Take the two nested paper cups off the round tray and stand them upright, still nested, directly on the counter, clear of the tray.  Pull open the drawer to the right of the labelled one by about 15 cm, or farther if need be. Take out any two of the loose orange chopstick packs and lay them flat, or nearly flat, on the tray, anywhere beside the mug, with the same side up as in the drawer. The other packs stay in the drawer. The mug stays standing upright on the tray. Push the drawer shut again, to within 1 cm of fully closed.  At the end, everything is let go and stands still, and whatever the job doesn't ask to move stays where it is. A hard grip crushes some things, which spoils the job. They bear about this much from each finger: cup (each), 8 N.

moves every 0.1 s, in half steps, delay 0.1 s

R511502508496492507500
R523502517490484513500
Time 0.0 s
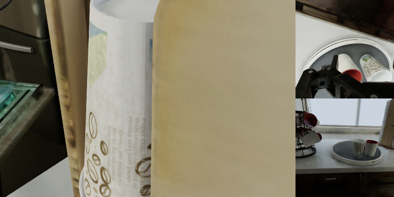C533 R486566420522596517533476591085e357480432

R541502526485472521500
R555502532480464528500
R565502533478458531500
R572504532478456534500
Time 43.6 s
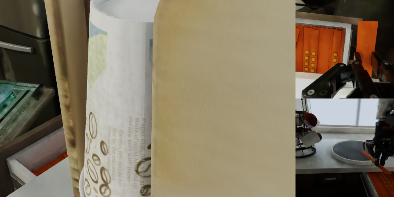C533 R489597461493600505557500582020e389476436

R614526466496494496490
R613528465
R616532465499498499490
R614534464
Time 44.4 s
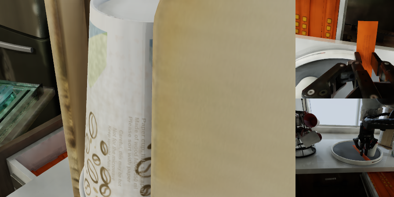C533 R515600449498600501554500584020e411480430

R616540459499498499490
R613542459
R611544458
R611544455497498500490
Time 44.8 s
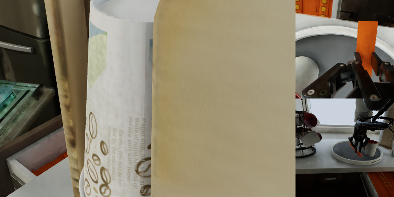C533 R528602443500600501554499584020e421485426

R604546457
R590560462
R576574468497496506490
R552574478497496506490
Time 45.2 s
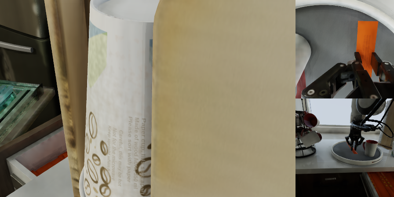C533 R541606438502600501555498584020e431491423

R535568487497496506490
R521554493496494504490
R514542494497494503490
R511534494496496501490
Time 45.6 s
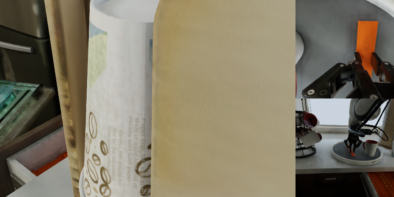C533 R544612436500600501555499584020e437495422

R510530493
R510530493497496500529
R510530493497496500529
R510528493497496500529
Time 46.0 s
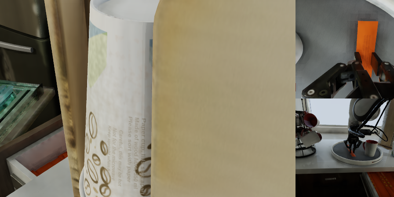C533 R544613436500600501555499584025e437495422

R510528493497496500519
R510528493497496500510
R508526494
R508520497
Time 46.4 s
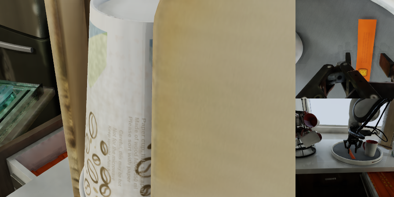C533 R544614436500600500554500584049e438496422

R508510500
R507500499
R504496499
R501494499
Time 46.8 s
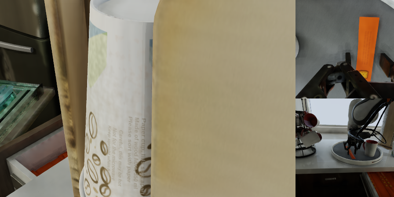C533 R546617436500600500553500585049e439497422

R497496500
R494468500
R494438500
R492396500
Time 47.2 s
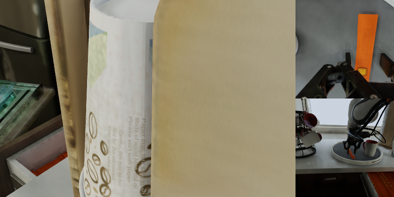C533 R547616435501600500553500585049e439497422

R487360502
R466344503
R449340503
R421380498503504506500
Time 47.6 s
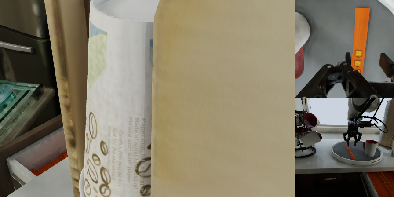C533 R548598434502600498553501585049e434493423

R398420493503506506500
R382456486504506504500
R398484487504504504500
R392490484503504503500
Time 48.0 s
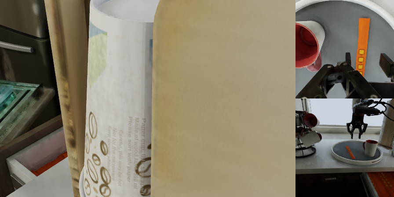C533 R539585433501600499554501584049e423486425

R388490486501506501500
R385490486503506500500
R402490488
R409490487
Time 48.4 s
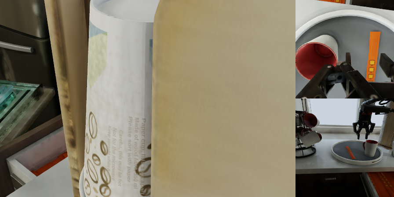C533 R528583431499600499556502583049e414481426

R419492488501506499500
R426494489501506499500
R433496491503504497500
R441498492
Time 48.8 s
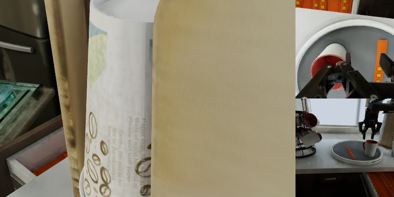C533 R519582429498600499557502582049e406479428

R448498493
R453498493501504496500
R458498495
R459500496
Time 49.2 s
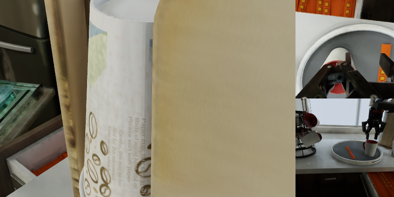C533 R515581428499600499557502582049e401477429

R459500496
R465500496
R470500496
R476502499
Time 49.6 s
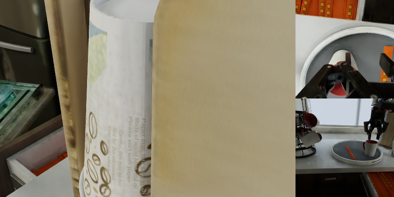C533 R512581428499600498558502582049e399477430

R479502499
R482502499
R487500502
R493500501
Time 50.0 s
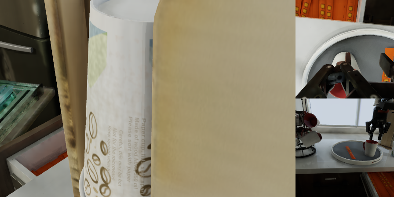C533 R510581427500600500558500581049e396476431

R499500504
R503500503
R504500501
R504500501
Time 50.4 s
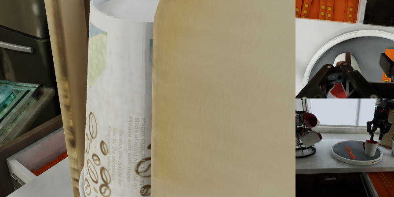C533 R509581427500600499558500581049e395476431

R504500501
R504500501
R504500501
R506500500
R506500500
R506500500
R497512497e506500497
R476542485499504501500e497500497
R445584471499506501500e486498494
R402628457499510501500e472496492
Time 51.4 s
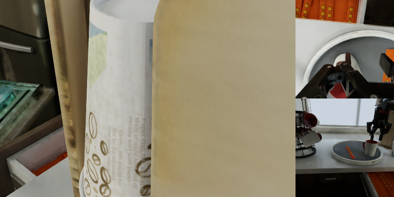C533 R508583427500600499559500581049e395476431

R364656453497510500500e457496489
R336662462497508500500e445496488
R323644475499506499500e435494489
R334612489e431496491
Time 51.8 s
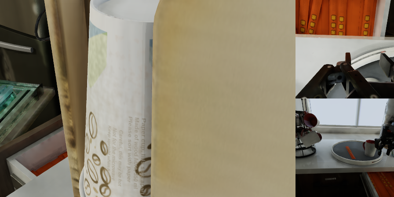C533 R492606420498600500564501577049e393476429

R371572500e436496494
R418532504e445498496
R456506505
R480492503
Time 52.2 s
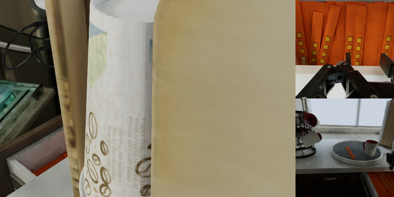C533 R475619419498600500565501576049e389476428

R489490500
R490492499
R490496502
R493498501
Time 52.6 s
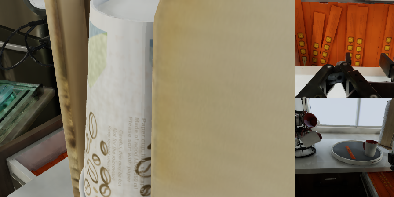C533 R473618419500600500564500577049e386476428

R496500501
hold
hold
hold
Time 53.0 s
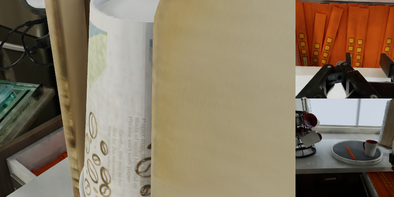C533 R472618419500600500563500577049e384475428

hold
R487520493500510500489
R472538483500516500488
R454558475501522501491
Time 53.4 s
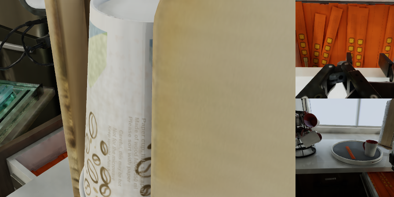C533 R472619419501600499566500575041e385475428

R443572467500526503500
R446572467500526503500
R449578467500526503500
R450580468500526503500
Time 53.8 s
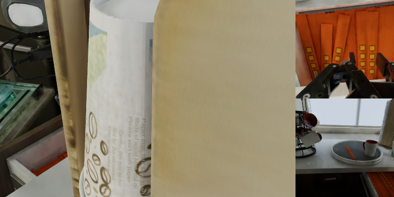C533 R464627416501600500574499567037e388476427

R454578469500524503500
R464586473500518503500
R476588479500512503500
R483588483501510504500
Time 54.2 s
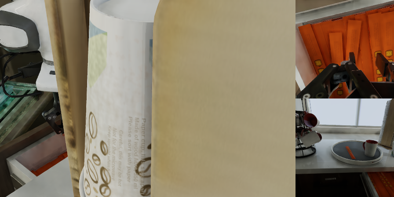C533 R458637413502600499581499559037e397477425

R489574486500508506500
R494566489
R504558490
R508552491
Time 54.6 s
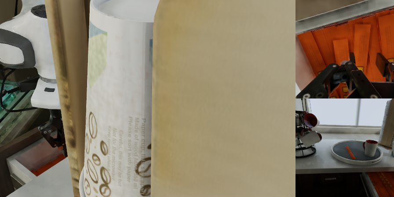C533 R455645412501600499583499555037e410480422

R510548493
R510542493
R510540493
R508536494
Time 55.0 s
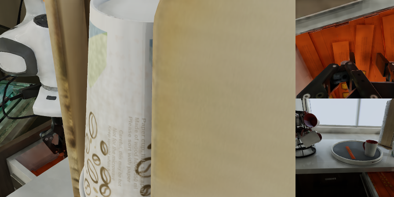C533 R455650412501600499583500555037e417483421

R508530494
R507528496
R507526496
R507526496
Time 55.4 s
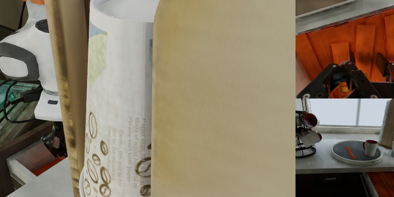C533 R455652411501600499583500555037e421485420

R506524494
R506522494
R506520494
R507518496
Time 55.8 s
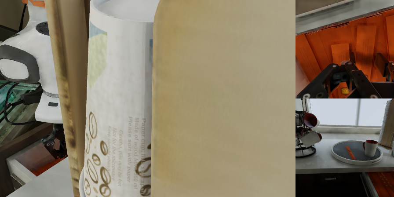C533 R455653411501600499584500555037e423486420

R507516496
R507514496
R506514494
R504510496
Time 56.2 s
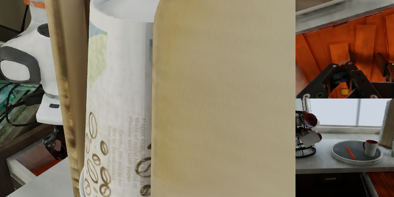C533 R456654411500600499584500555037e424487419

R500506497
hold
hold
hold
